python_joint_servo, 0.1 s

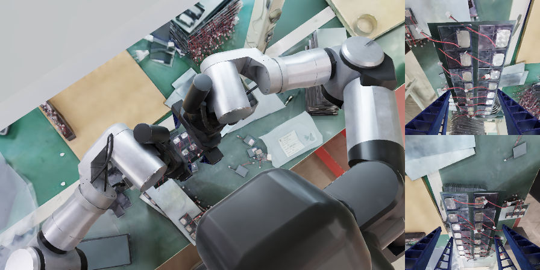R joints -59 -52 47 -117 -77 83 71, 314 -61 174, 1 25 -97, -100 0 -1, 103. L joints -65 36 -51 -110 71 88 -79, 311 -24 174, 0 -26 -97, 100 -1 0, 80. Camera 148 22 1119, 17 -12 -98, -59 -81 0
right.servo_j([-1.022, -0.906, 0.817, -2.048, -1.345, 1.455, 1.236])
right.gripper.move(0.103)
left.servo_j([-1.129, 0.635, -0.882, -1.927, 1.247, 1.532, -1.386])
left.gripper.move(0.080)

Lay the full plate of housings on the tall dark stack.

right.servo_j([-1.017, -0.904, 0.817, -2.052, -1.344, 1.451, 1.237])
left.gripper.move(0.076)
